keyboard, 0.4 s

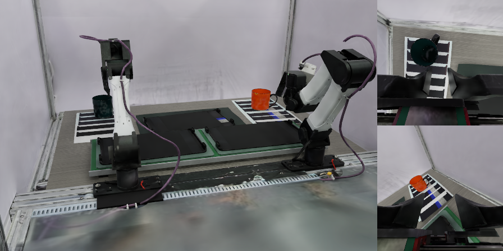R 431 413 1354, 41 0 91, 88 27 -40, 88. L -322 439 1473, -23 71 66, 95 0 32, 42. Camera 565, 0 38 93, 100 0 0

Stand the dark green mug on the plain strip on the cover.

-
